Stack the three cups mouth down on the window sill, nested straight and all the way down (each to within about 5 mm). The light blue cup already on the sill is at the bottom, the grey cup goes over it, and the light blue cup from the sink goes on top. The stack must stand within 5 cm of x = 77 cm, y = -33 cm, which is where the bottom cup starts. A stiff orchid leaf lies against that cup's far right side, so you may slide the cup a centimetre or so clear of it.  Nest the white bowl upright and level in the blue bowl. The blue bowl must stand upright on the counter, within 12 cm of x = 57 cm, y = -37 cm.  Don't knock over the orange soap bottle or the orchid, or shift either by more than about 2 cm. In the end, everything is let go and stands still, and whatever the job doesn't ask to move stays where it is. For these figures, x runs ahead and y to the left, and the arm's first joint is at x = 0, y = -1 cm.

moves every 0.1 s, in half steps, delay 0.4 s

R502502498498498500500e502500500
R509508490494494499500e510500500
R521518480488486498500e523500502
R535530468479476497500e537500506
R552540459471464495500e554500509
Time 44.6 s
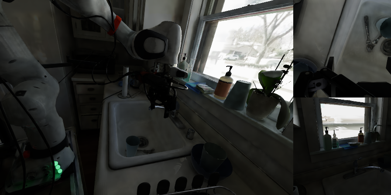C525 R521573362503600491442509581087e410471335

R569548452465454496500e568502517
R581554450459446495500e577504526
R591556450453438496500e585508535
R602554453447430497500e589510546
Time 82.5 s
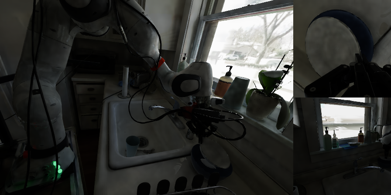C525 R573598352522595479427530561004e452485363

R512478500
R508484501
R506492501
R504498501
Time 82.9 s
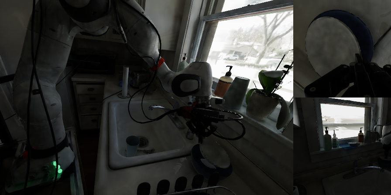C525 R573597352523595479428531562004e452485363

R504502501
R504504499
R504504499
R504504499
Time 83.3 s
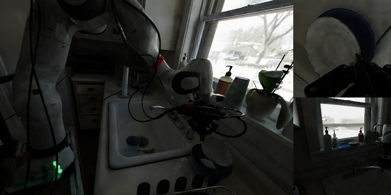C525 R574595352524595479429532562004e451484362

R504504499
R504504499
R504504499
R504504499
R504502499
R504502499
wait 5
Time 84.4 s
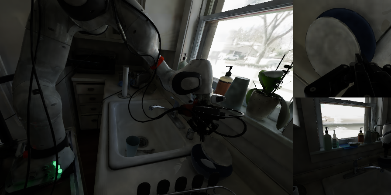C525 R574595352524595479429532562004e452484363

hold
R501524496
R501550494
R501572494
R499580496
R496574501
R494560503
R495546505
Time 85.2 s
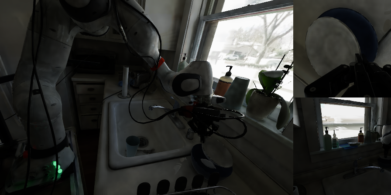C525 R575599351525594478429533562004e454486364

R495536505
R493530505
R492522503
R492520503
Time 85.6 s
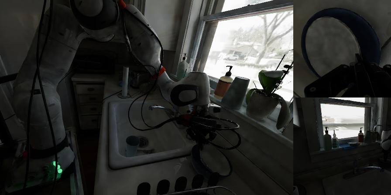C525 R576609351525594477430534563004e458490367

R492520503504496501496
R493522505504496501496
R493522505502494502496
R493518505502494502496
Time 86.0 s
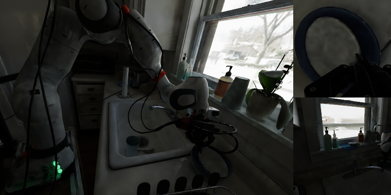C525 R576612351525594477430534563004e459491368

R492512503
R492508503
R492506503
R492504503
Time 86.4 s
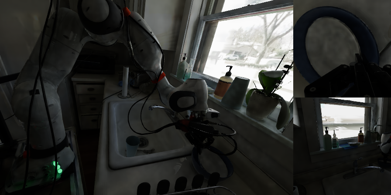C525 R576614351525594477430534562004e460492368

R492504503
R492504503
R490502504
R490502504
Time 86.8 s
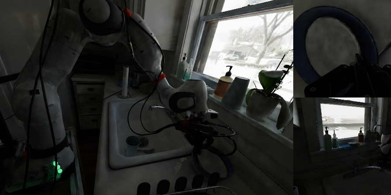C525 R576615351525594477429534562004e461493368

R490502504
R490502504
R490500504
R490500504
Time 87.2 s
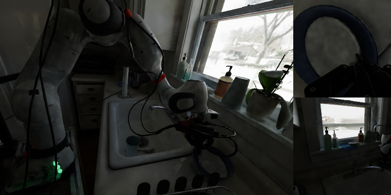C525 R576615351525594478428534561004e461493368

R492500503
R494500501
R496500501
hold
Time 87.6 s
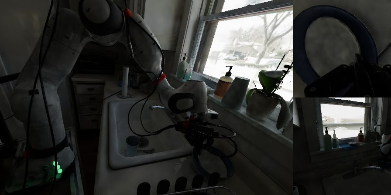C525 R576615351525594478428533561004e461493368

hold
hold
R498500498500502500514
R498500498500502500509
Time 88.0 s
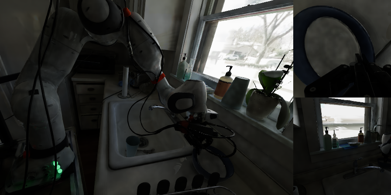C525 R575615351525594479428533561004e460492367

R500500500500502500509
R504496499
R506494501
R506494501
R506494501
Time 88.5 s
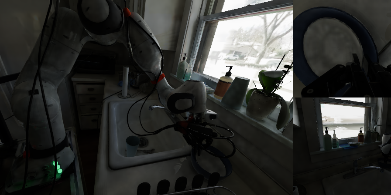C525 R574616351524595479428532562015e460492367

R506494501
R506494501
R506496499
R504498499
R504500497
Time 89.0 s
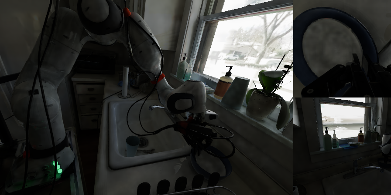C525 R574616351524595479428532562013e460492367

R502490498
R502480498
R502466498
R500454498
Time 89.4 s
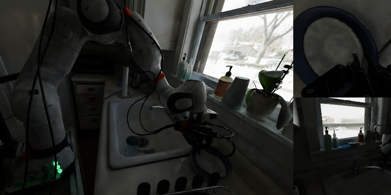C525 R575615351525595479429532562013e460492367

R498444498
R495436497
R484438499493484509500
R472440501488472516500
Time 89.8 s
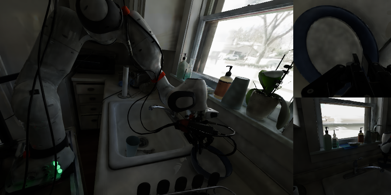C525 R575612351525594479429533563013e459491367

R449454509483460521540
R429464514479452520540
R412480517479452518540
R396496521480454513540
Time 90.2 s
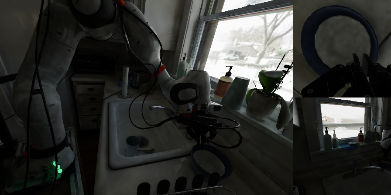C525 R574603352523595479426531560013e455487365

R398504519484460511540
R393510518485462509540
R394510520487466506536
R390512522487466504527
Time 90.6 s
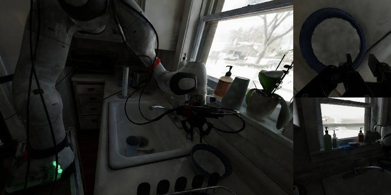C525 R566598355520594473413530540043e449483362

R418510518492476501519
R416512520494478499510
R416514520492476499500
R407516524488474498500
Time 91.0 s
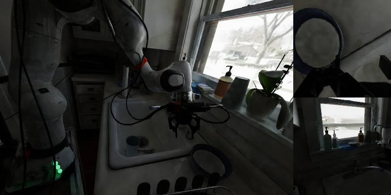C525 R553600358521592467407529521077e441478358

R424514521492480499500
R420514521492482499500
R418514520489480498500
R409518523485478496500
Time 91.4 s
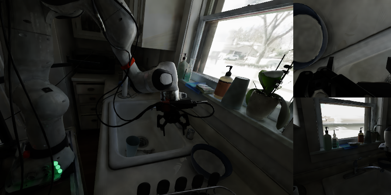C525 R542602361524590464405529509087e436475353

R426514520489482498500
R423516523489484498500
R423516523485484496500
R415520526481482497500
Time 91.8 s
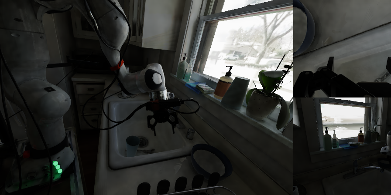C525 R531605364528588461405530499087e432473348

R433516521485486496500
R433520525485486496500
R433522525481486495500
R424528529479486495500
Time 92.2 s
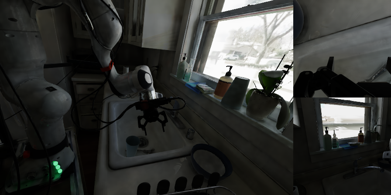C525 R520608368531585457405530489087e429473346

R441522522483488497500
R446530527479492497500
R451536533475496498500
R444546542469498499500
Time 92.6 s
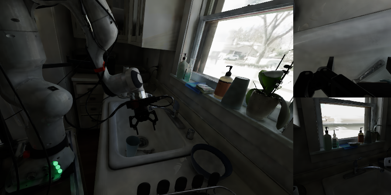C525 R509611372534581452406529482087e428472348

R459540535473498498500
R471548545472504501500
R480552552470510503500
R485556559468514505500
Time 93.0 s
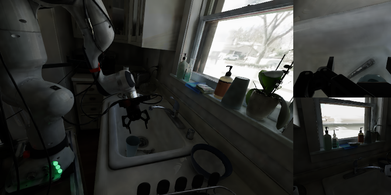C525 R500615376536576446407527476087e427473355

R494564572465518510500
R501570579466522514500
R509564567470520513500e536604642
R517566568472520517500
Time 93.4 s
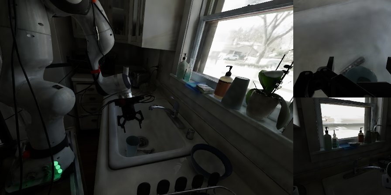C525 R493620383532570436405523478087e428478370

R521566563477522518500
R522562559481524519500
R522550545486518514500
R518544537488514514500
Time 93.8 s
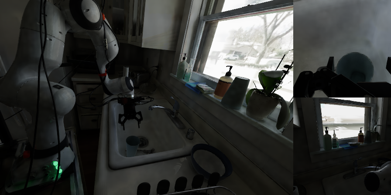C525 R491627393521562425402516486087e430489389

R513540532490512514500
R509536531492512513500
R509534529492512513500
R508532525494510513500
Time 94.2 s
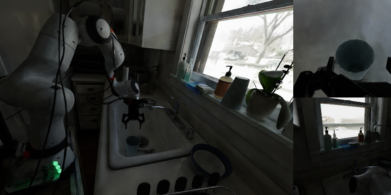C525 R493632400509558419401510496087e435500399

R508530521494510511500
R507530519496508511500
R505530517496508511500
R505528515496508511500
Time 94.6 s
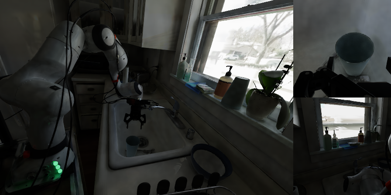C525 R494635404502555417400505502087e438507403

R504524512497506509500
R505522507497502507500
R503520504499502506500
R500518500499500506500
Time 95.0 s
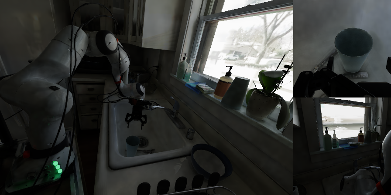C525 R494637407497554416400503506087e440511406

R500516498499500506500
R500516498499500506500
R502514498
R502510498
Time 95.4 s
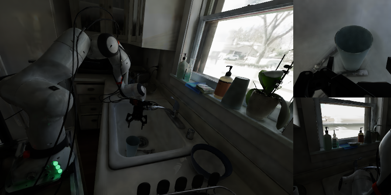C525 R495637408496554416400503507087e441514407

R502506500
hold
hold
R498496502
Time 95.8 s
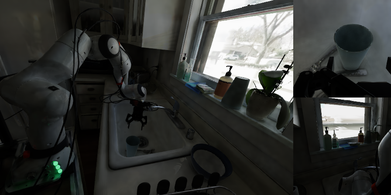C525 R495639408495553415400500507087e442515407

hold
hold
hold
hold
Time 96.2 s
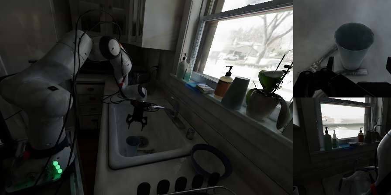C525 R495640408494553415400500507087e443516407

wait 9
R500518490
R501538484498500502500
R501554469
R504570461
R504576451500500502500
R505576444
R507568442
R507560444
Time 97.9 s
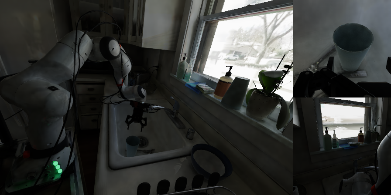C525 R494643405494551414400499507087e443517407

R508546460
R506540464
R507536468
R508534472
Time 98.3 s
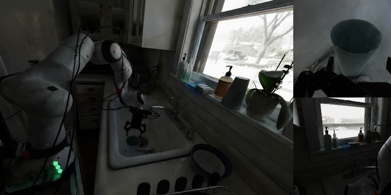C525 R493651397492550414400497507087e445520408

R510534474
R510532476
R513530478
R513528480
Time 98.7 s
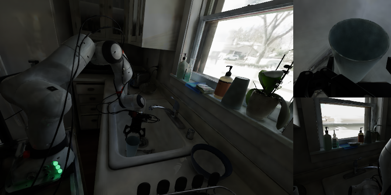C525 R492654392492551414400497508087e446520408

R513528480
R513528480
R513528480
R513526484
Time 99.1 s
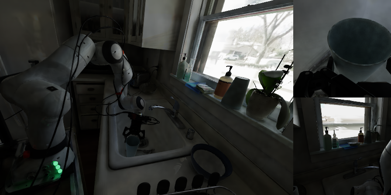C525 R492655390491551414400496508087e446520408

R514524489
R515522493
R515520493
R515520495
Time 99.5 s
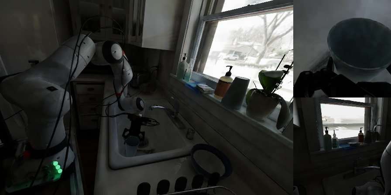C525 R492657388491551415400496508087e446521408

R515520495
R511518494
R507514495
R502508500
hold
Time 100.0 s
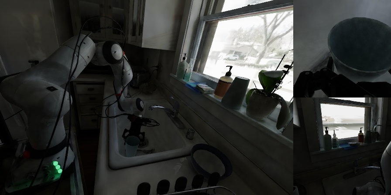C525 R493658387492552415400497507087e447521408

R499498504
R499496504
R501496504
R501496504
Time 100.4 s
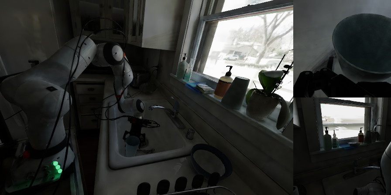C525 R494660386493552415400498507087e447522408

R500496502
R500496502
R500496502
R500496502
R500496500
R500496500
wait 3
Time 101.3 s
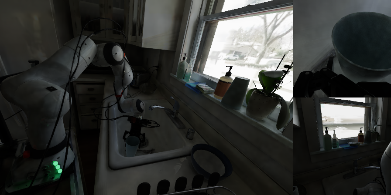C525 R494660387494552415400498507087e447522408

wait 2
R498498498498500502460
R498498498498500502460
R498498498498500502460
R498498500498500502460
R500498500500500502460
R500500500500500502460
hold
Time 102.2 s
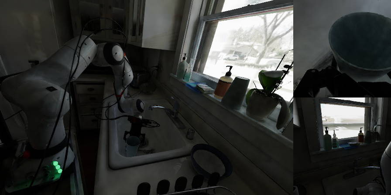C525 R494659387493552415400498507076e448522408

hold
hold
hold
R493452507
R488406512
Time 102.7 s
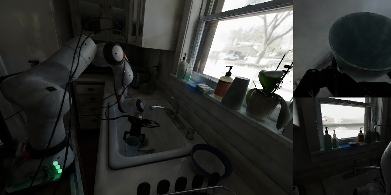C525 R494659387493552415400498507076e448522408

R469370532
R451352547
R438352555499492504490
R430362556494486511490
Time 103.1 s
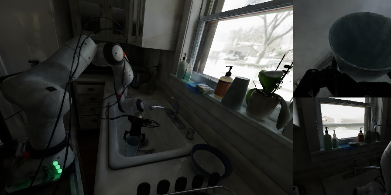C525 R494656387492551414400497507076e446519406

R437376549486478523490
R446386543481472530490
R464390540475470535490
R479390542471470535490
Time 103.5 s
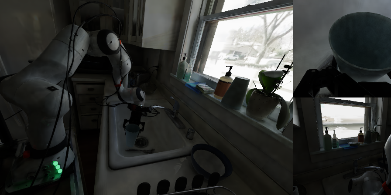C525 R488634396492550414400495506076e441508402

R493386542467472536490
R501386542465472536490
R512384538463474536490
R520384537463474534490
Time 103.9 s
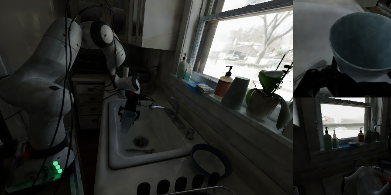C525 R480616402496539408403478494076e435502401

R532386531461476533490
R541388528459476533490
R552390522457478532490
R559392516455478532490
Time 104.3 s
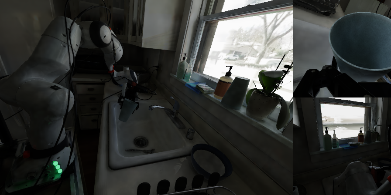C525 R481596407503522403410458488076e433502401

R569394511452480530490
R574396508450482529490
R583398500450484529490
R592398493450484529490
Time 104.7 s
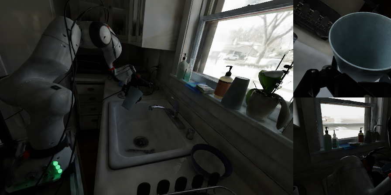C525 R488575408511504401420441489076e432502402

R603400483450486527490
R607400474450486527490
R610402466450486527490
R611402459450486529490
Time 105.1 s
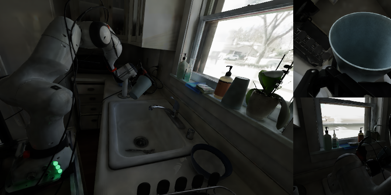C525 R500557409521482404430429498076e433501401

R614408457450486529490
R620416456450486531490
R626422455450486531490
R628428454450486531490
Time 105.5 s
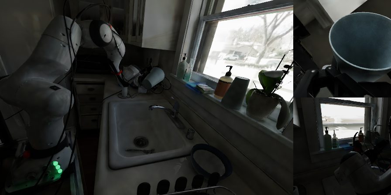C525 R517541405528461412438423515076e435500399

R615442459456486530490
R600454465460488527490
R587462473464490526490
R563478488473490523490
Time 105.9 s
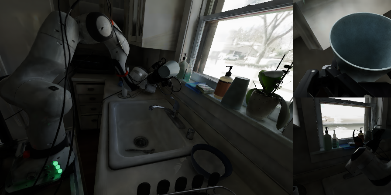C525 R536526398536443426445423532076e438495393

R565480489473492523490
R569480489471492521490
R581476485467492522490
R566484485475494520490
